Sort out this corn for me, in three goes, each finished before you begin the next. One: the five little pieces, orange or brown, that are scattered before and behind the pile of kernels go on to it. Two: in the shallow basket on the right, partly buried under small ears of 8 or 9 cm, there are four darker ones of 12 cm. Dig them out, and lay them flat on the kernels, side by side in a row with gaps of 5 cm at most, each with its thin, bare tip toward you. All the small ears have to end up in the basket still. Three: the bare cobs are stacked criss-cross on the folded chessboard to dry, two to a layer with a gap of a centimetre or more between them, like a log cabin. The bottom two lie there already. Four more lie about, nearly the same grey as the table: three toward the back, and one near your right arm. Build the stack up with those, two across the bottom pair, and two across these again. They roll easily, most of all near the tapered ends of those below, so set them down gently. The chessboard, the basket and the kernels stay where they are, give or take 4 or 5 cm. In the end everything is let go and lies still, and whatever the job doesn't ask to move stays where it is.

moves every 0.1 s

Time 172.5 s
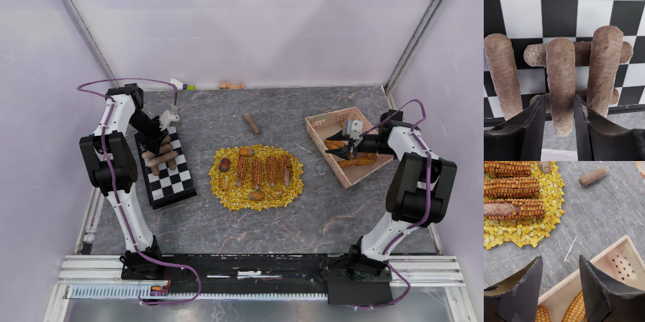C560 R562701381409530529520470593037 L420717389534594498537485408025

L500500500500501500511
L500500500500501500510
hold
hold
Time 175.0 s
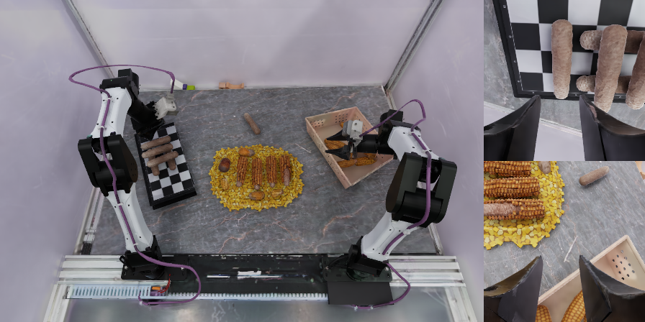C560 R562701381409530529520470593037 L415709401523596515537506407036

L499517506502501502500
L499518505
L499519505
L499516506
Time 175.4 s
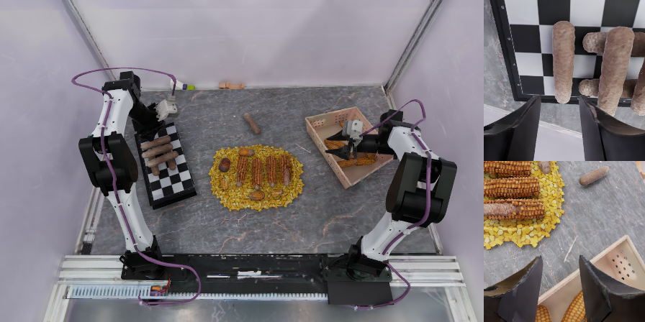C560 R562701381409530529520470593037 L414712401523596516536507407036

L499513506
L500512504
L500510503
L500510502
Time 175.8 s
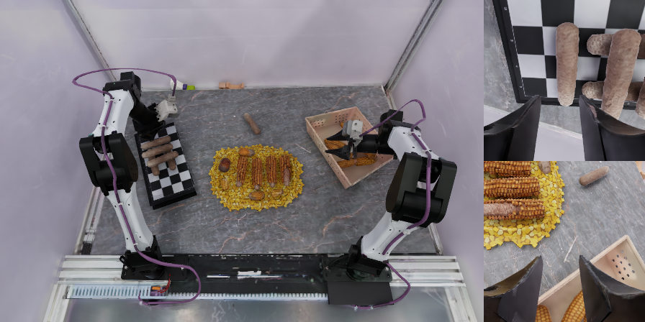C560 R562701381409530529520470593037 L414713402522596516536507407036

L500509502
L500509502
L500508501
L500505501
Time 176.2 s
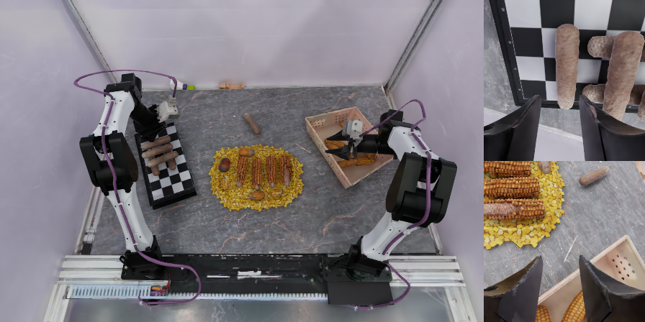C560 R562701381409530529520470593037 L414715402522596516536507407036

L500502501
hold
hold
hold
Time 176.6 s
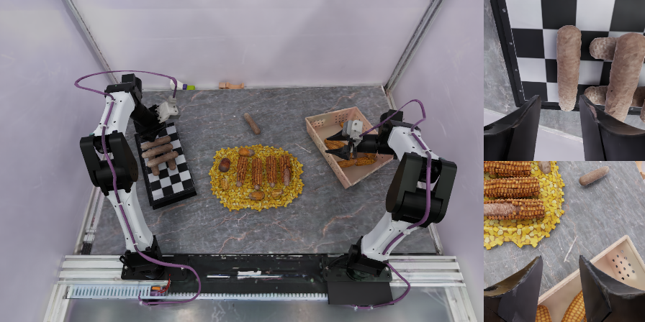C560 R562701381409530529520470593037 L414715403522596517536508407036

hold
L500505499498500501500
L500511498497500500500
L500517497496501500500
L500519497495501500500
L500519497496501500500
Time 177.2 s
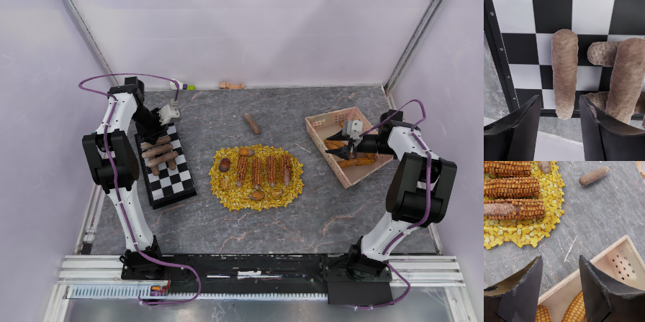C560 R562701381409530529520470593037 L414719402522597514535505407036

L500517498496500500500
L500514498497500500500
L500511498497500500500
L500510498
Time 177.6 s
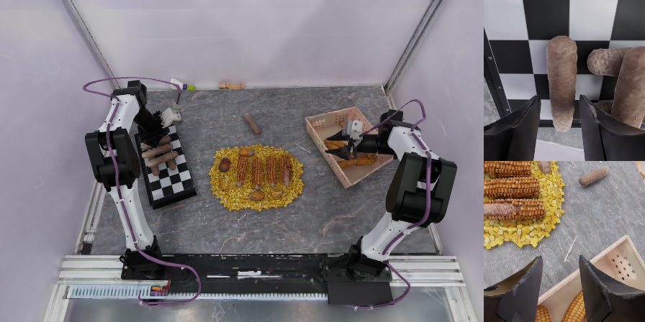C560 R562701381409530529520470593037 L414724402522597510535502406036

L500510498497500499500
L500511498497500499500
L500512498497500499500
L500507499
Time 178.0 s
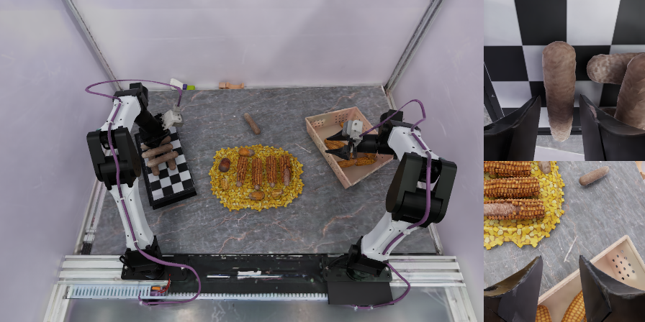C560 R562701381409530529520470593037 L414727401522597508535499406036

L500504499
L500505499
L500504499
L500505499499500500473
L500505499499500500473
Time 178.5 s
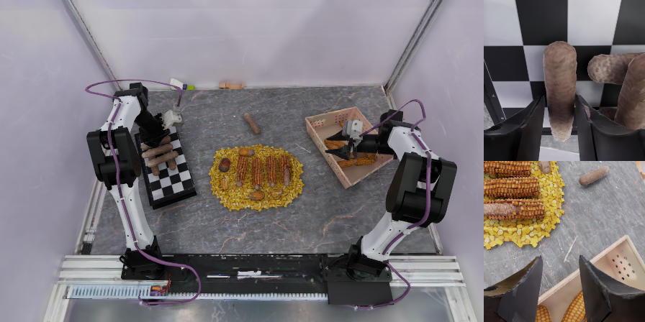C560 R562701381409530529520470593037 L414727401522597508535500406028

L500505499498500499481
L500504499498500499485
L500504499498500499485
L500504499498500499485
L500491499500500500490
L500477499502500500490
L500464499503498500490
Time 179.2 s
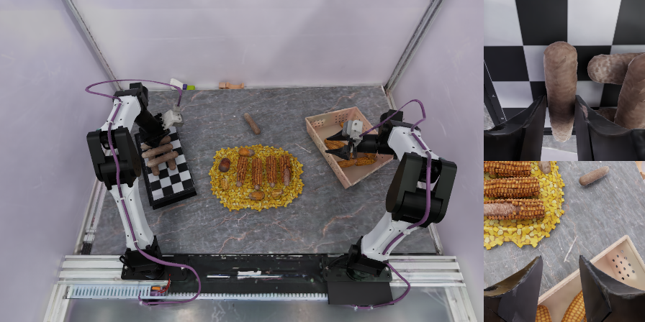C560 R562701381409530529520470593037 L414727401522597508535499406025

L500452500505497501490
L500447501506489501490
L500446500506481502490
L500446498505474502490
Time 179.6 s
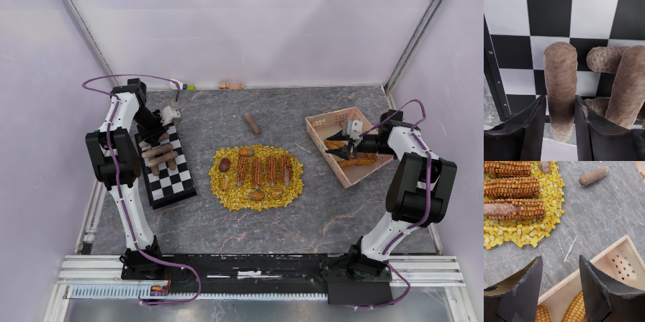C560 R562701381409530529520470593037 L414721401521597509542500409025

L500446498505470503490
L500446498505468502490
L499448495505467502490
L499448493505466502490
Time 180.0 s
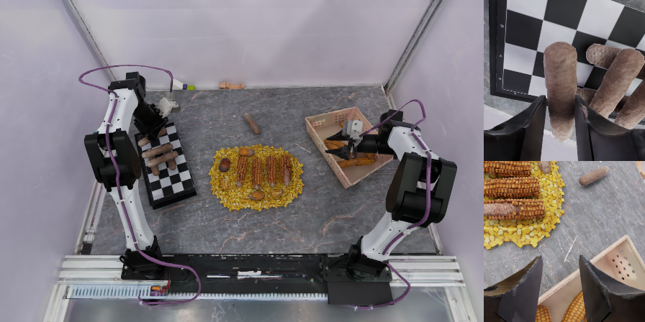C560 R562701381409530529520470593037 L414716401516598512561500421025

L499448491506466502490
L500448490507466501490
L501449489507466501490
L501453486507466501490
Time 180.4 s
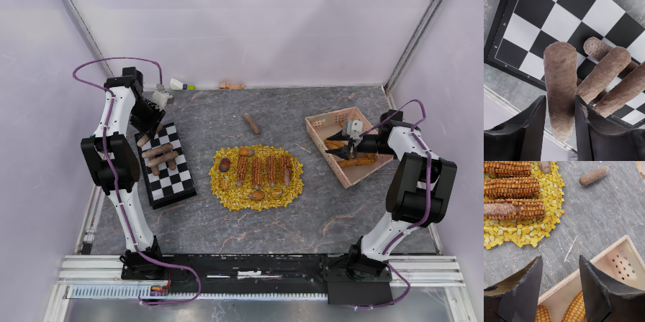C560 R562701381409530529520470593037 L414708398510598517583502444025

L502458482506466500490
L503464479506466500490
L503470476506466500490
L502474477507466500490
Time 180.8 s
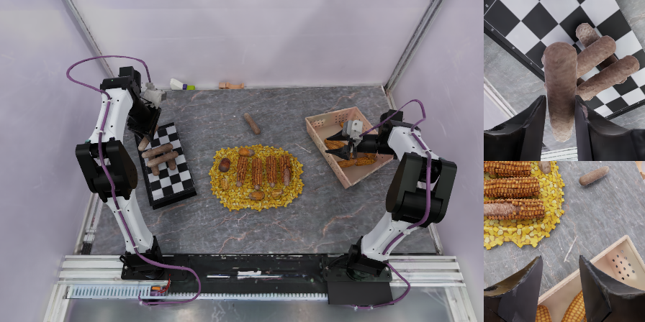C560 R562701381409530529520470593037 L416703392505598519595501469025

L502477481508466500490
L501481485509466500490
L501485488510466500490
L500491491510467500490
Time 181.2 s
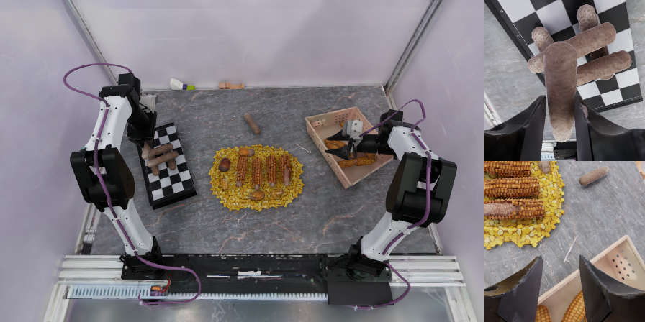C560 R562701381409530529520470593037 L417704385500598519600501497025

L499495495511467500490
L498497501512467500490
L498497505512469500490
L497492508512474501490
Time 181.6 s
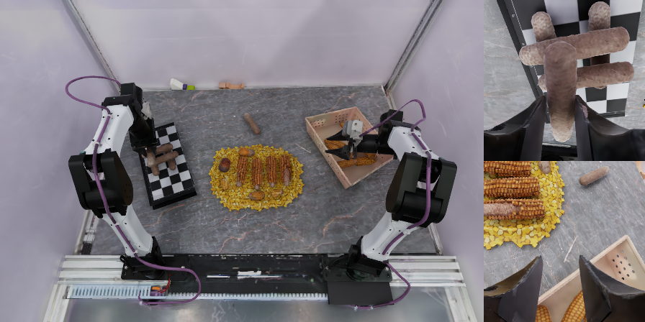C560 R562701381409530529520470593037 L417709382495598519597500523025

L496490509511480501490
L496488509510486502490
L496489507509489502490
L496489506508492502490
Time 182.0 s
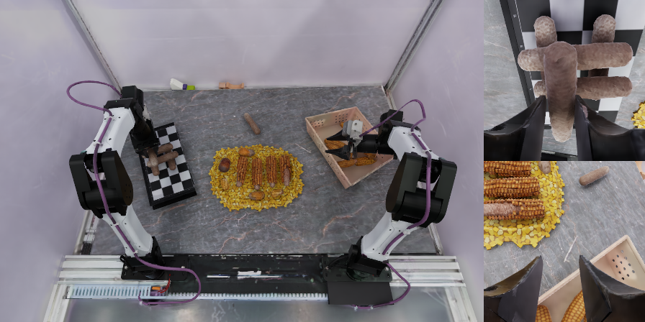C560 R562701381409530529520470593037 L417711382493598520594500533025

L496490505508493502490
L496490506507495502490
L496488506507495502490
L496485506507496502490
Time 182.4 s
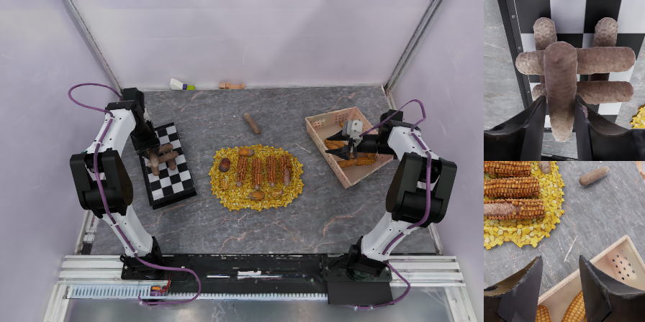C560 R562701381409530529520470593037 L417713382493598520594499535025

L496485505507496502490
L496485505506496502490
L496485504506496502490
L496485504506496502490
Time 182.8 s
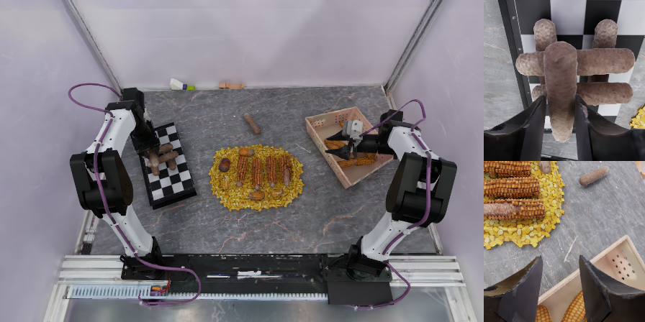C560 R562701381409530529520470593037 L417713383492597521593500536025

L496485504506497502490
L497487504506498502490
L498492503504499501490
L499498501
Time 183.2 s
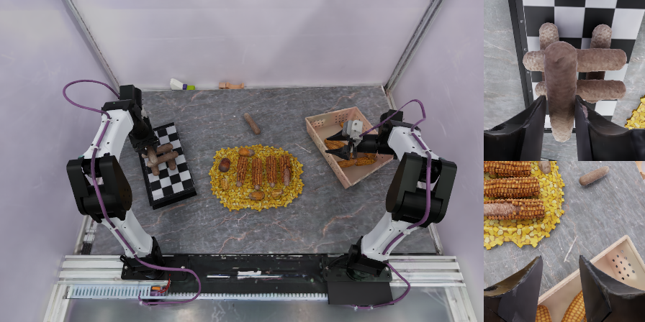C560 R562701381409530529520470593037 L416709384490596527592499538025

L499503500
L500504499
L501504499
L501504499
L501504499
L500504499
L500503500
L500503500
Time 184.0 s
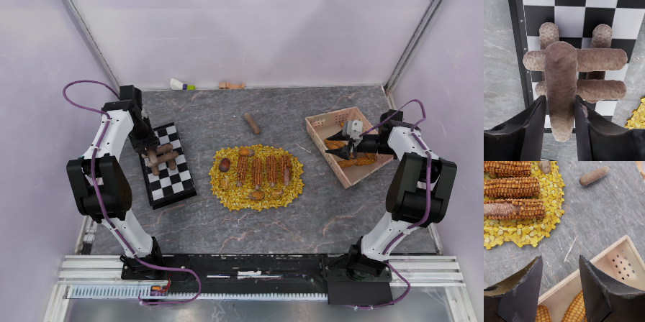C560 R562701381409530529520470593037 L416709384490596527592499538025

L500502500
L500502500
L500502500
L501502500
L501502500
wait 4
L500506500498500500490
L500512500496500500490
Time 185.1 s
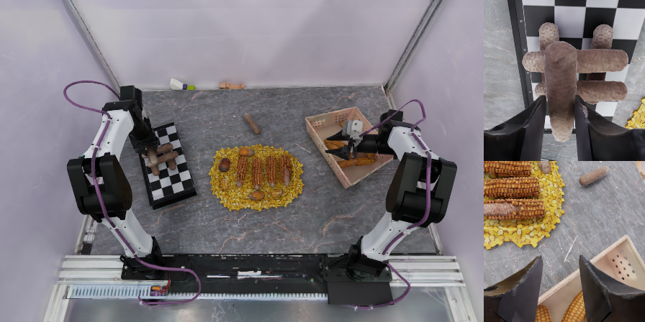C560 R562701381409530529520470593037 L416710384490596526592499538025

L500515500495500500490
L500515500495499500490
L499508501
L499502501
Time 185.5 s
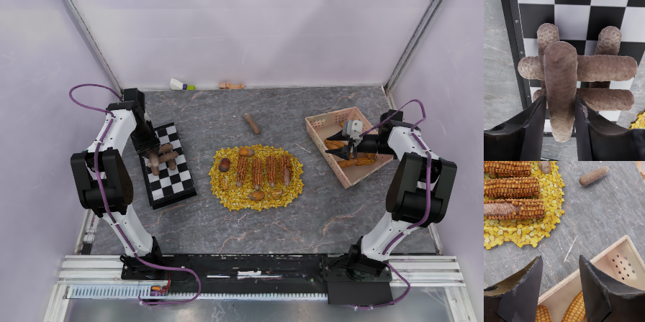C560 R562701381409530529520470593037 L417714383491597521592501538025

hold
hold
L499500501500500500514
L499500501500500500513
L499500501500500500512
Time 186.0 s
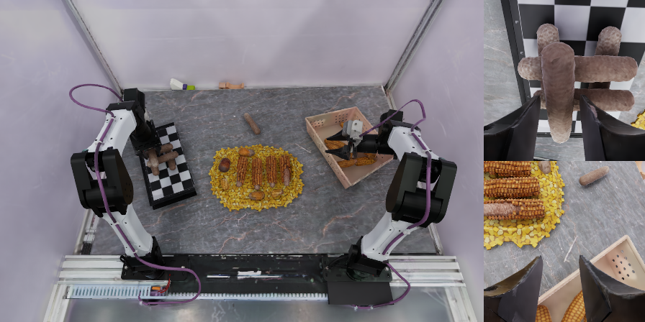C560 R562701381409530529520470593037 L416715383491597521592501538037

hold
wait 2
L500487501
L500475501
L500461501
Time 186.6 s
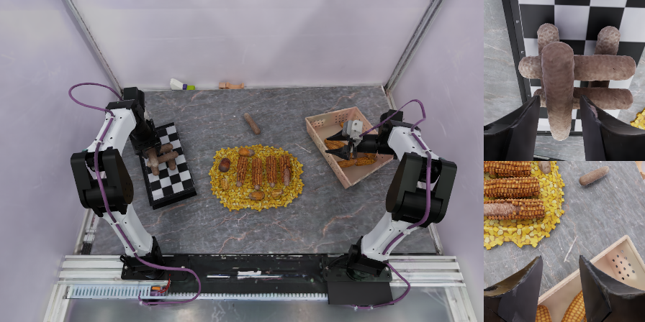C560 R562701381409530529520470593037 L416712384491597521592500538037

L500452500
L507453499500499500500
L515458497500499499500
L526473501501498499510
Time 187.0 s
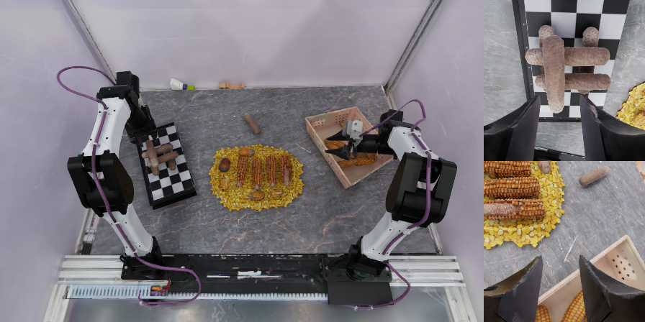C560 R562701381409530529520470593037 L417700387490596526592499538037

L535485506502497499510
L539497511503496499508
L538502516505495499500
L535506521507494500500
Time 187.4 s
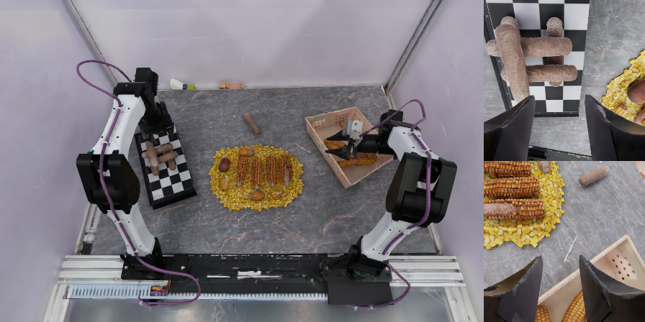C560 R562701381409530529520470593037 L431699390493596527593497537047

L534506526509493500500
L534508528510493500500
L535509529510493499500
L534509529511493499500
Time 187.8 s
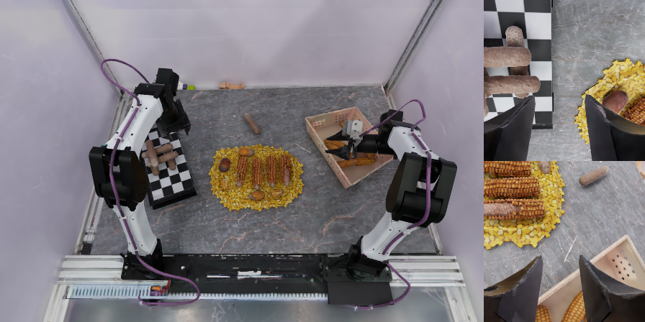C560 R562701381409530529520470593037 L442703396493594532592494538047

L534508530511493499500
L535508530512493499500
L535508530511494499500
L536506532512494499500
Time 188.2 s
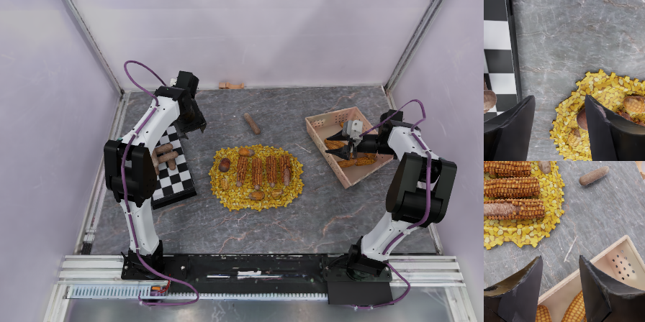C560 R562701381409530529520470593037 L454708401493592538591491540047

L536504533513494499500
L536502534514494499500
L536501534514494499500
L536501534514493498500
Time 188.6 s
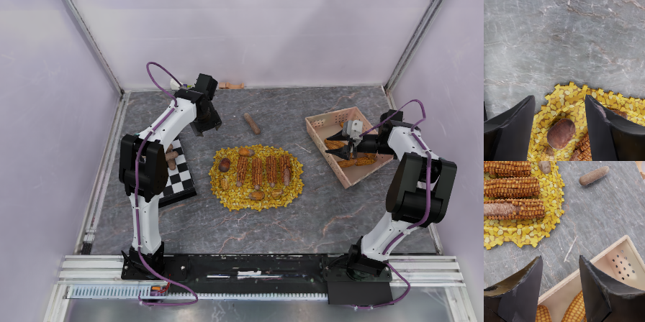C560 R562701381409530529520470593037 L464713407493590543591488540047

L536501535513493498500
L536501534513493498500
L537501534513494498500
L537501532513494498500
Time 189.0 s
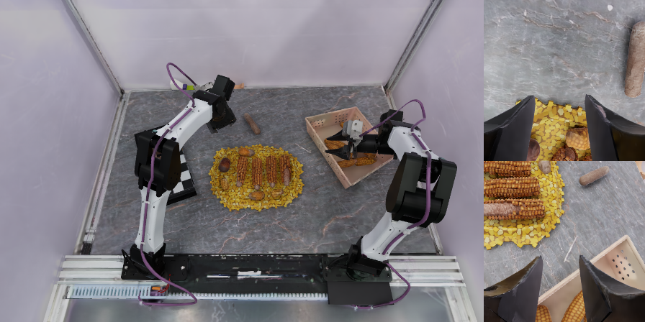C560 R562701381409530529520470593037 L478718415493586550589483542047

L537501531513494498500
L537501531513494498500
L534500530513494498500
L524496525511495498500
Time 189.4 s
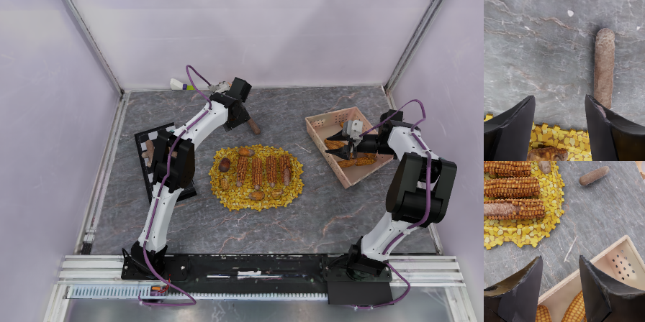C560 R562701381409530529520470593037 L489723421493582557589479542047

L519494522510495498500
L516492521509495498500
L517491521509495498500
L516493518508496499500
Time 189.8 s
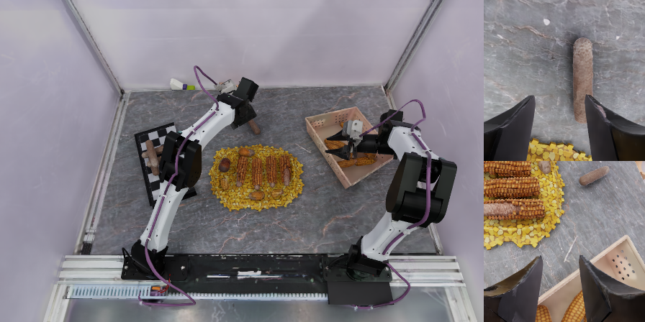C560 R562701381409530529520470593037 L495724426493579561587475542047

L512494511506497499500
L509494509505497500500
L506493509505496500500
L507492511506496500500
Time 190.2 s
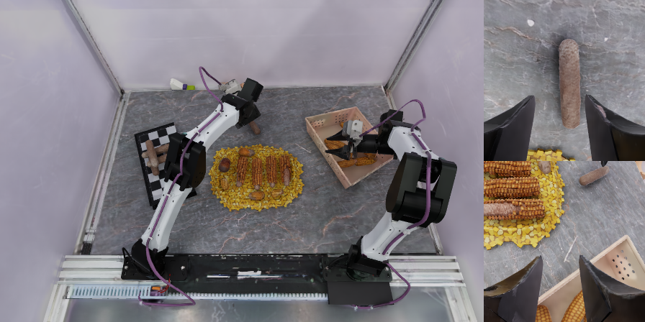C560 R562701381409530529520470593037 L498725428494578563587473542047

L507494509505496500500
L507495507504497500500
L506494506504497500500
L502493504503497500500
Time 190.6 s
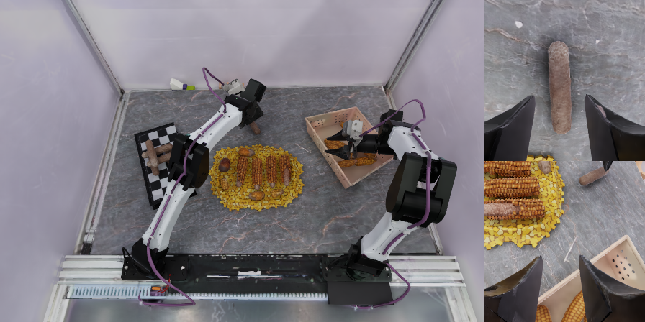C560 R562701381409530529520470593037 L500726429494576564586472542047

L500492503503497501500
L499491503503497501500
L499491504503497501500
L499492503502498501500
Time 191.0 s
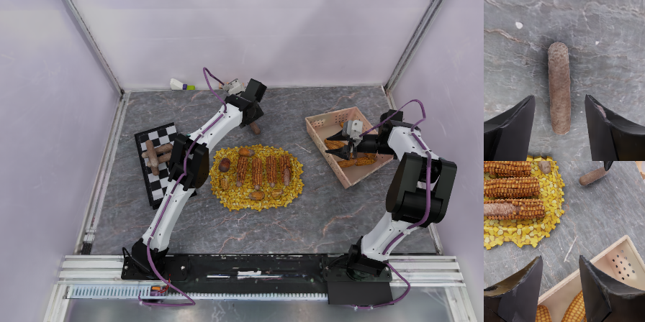C560 R562701381409530529520470593037 L500725430493576565586472542047

L500493503
L499497501
hold
L499503498
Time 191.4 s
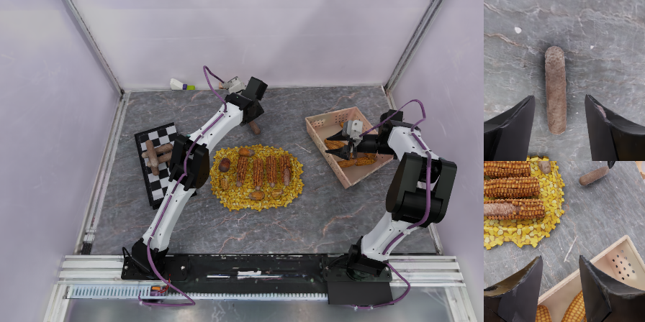C560 R562701381409530529520470593037 L500723430492575566586472543047

L499502499
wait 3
L501505498
L502510497
L502515496
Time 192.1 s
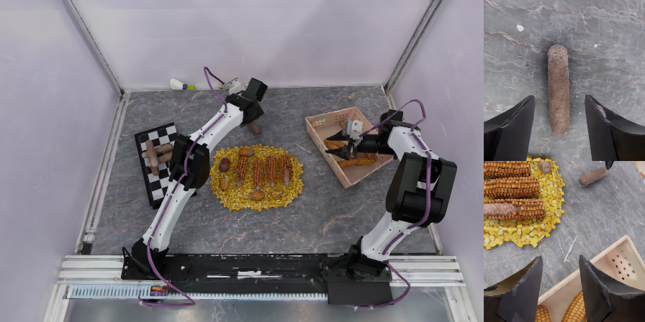C560 R562701381409530529520470593037 L500725429491576565586473543047

L503517496
L504513499501499499500
L505508502502499498500
L504506504503499498500
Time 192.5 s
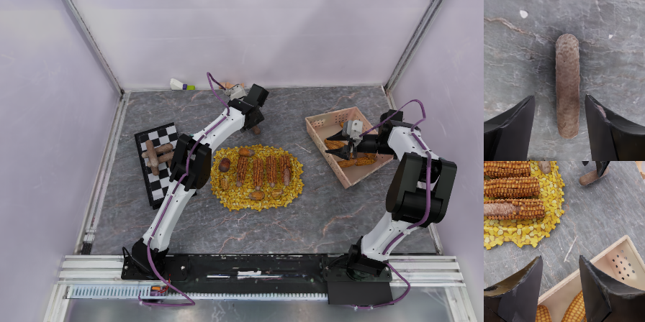C560 R562701381409530529520470593037 L501730428490577563586475544047

L503510504
L502514503
L502516502
L502517501
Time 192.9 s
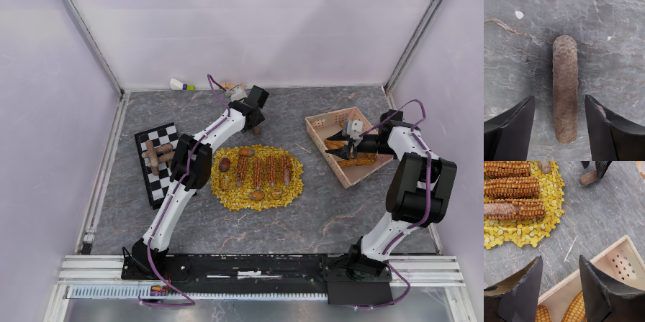C560 R562701381409530529520470593037 L501732428491576564586474544047

L501518500500499500500
L501518500
L501519500
L500519499
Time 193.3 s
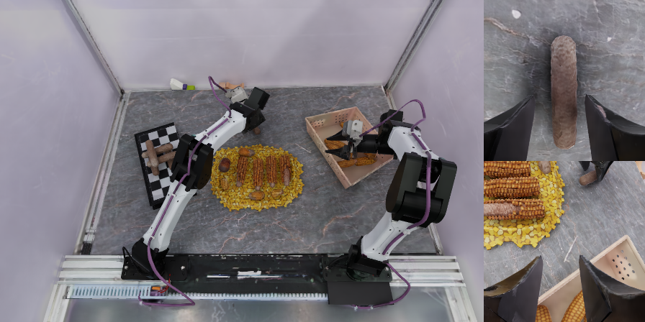C560 R562701381409530529520470593037 L502733429491575565586473544047

L500519498
L499519497497500501500
L498519496497500501500
L498519496496500501462
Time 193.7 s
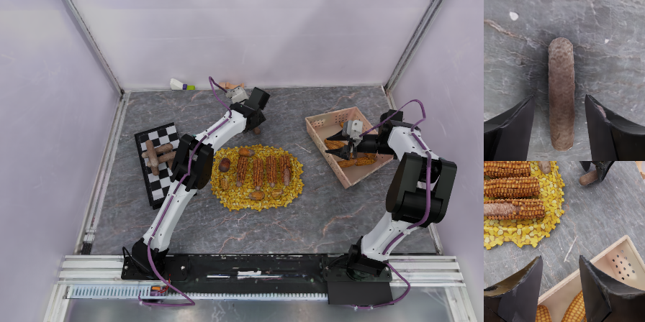C560 R562701381409530529520470593037 L502733429490574566585472544042

L498519496496501501462
L499518496497501501472
L498516495496501501485
L498516495496501501485
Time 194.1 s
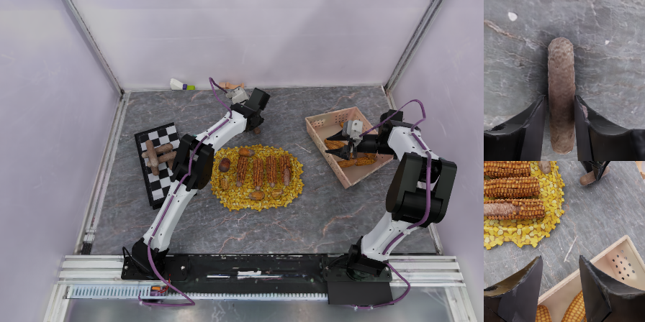C560 R562701381409530529520470593037 L502734430490574566585472544025

L498516494496501501485
L498501494497501500490
L498487494499502499490
L498474494500502499490
L498460494501502498490
L498447493502503498490
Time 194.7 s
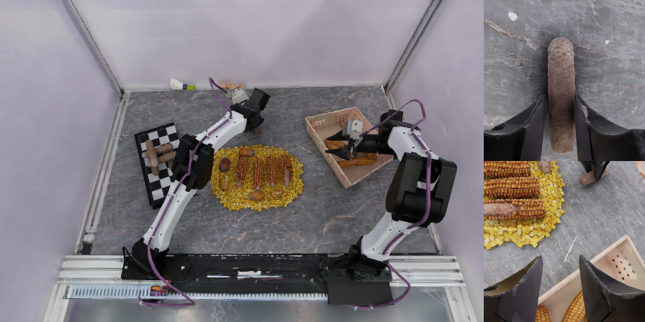C560 R562701381409530529520470593037 L502734430490574567585471544025

L497433494504503497490
L492423493506503497490
L494426497508503496490
L488424495509503497490
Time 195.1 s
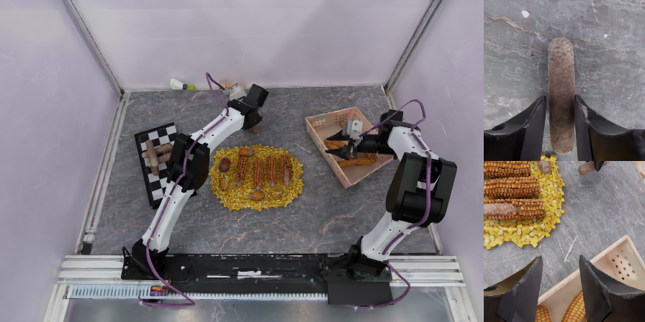C560 R562701381409530529520470593037 L500728427490575565586473544025

L481431492509504498490
L471437487508504500490
L464439488510504499490
L461436493512503498490
